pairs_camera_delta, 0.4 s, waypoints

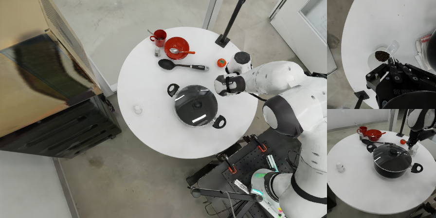R 376 -147 1186, 9 24 97, -91 42 -3, 3. Camera 1170, 0 -27 -96

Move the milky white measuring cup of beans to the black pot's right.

position x=-1 y=+2 z=+1 rotation rx=-0.2 ry=-0.5 rz=+0.1 grip=+32
